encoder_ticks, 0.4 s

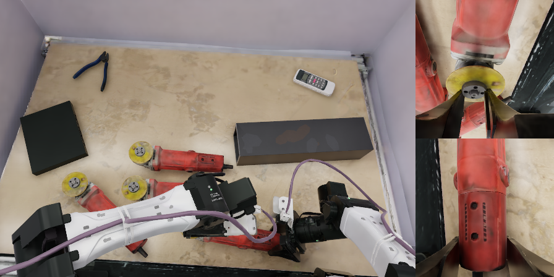R joints -3 77 25 -53 -52 -87, 117 -203 32, -7 82 -58, 94 -14 -31, 50. L joints -66 111 88 -66 1 21, 146 5 91, -1 1 -100, -100 -4 1, 27. Camera 42 -24 822, 41 -1 -91, 3 -100 2
2015,2925,2335,1447,1458,1058,50,1301,3306,3052,1295,2055,2290,27

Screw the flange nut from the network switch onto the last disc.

2015,2925,2335,1447,1458,1058,74,1301,3306,3052,1295,2055,2290,46
